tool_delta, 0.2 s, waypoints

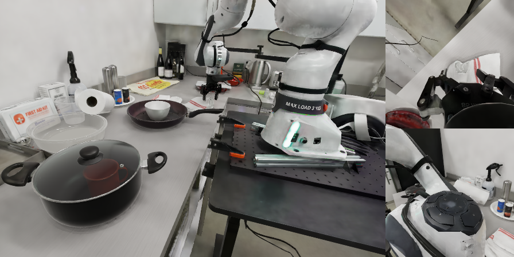R 136 379 1143, 1 100 -3, -86 -1 -52, 87. Camera 432, 3 46 89, 100 -7 0

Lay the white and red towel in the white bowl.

R491497509501497499460
